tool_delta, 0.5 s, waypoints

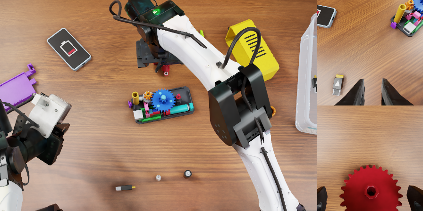R 26 866 415, 8 98 16, 99 -9 5, 80. L -202 754 201, 34 76 55, 85 0 -53, 16. Camera 906, 1 95 31, 100 -1 0

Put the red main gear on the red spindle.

R498502505498499500501 L500499500499499499499
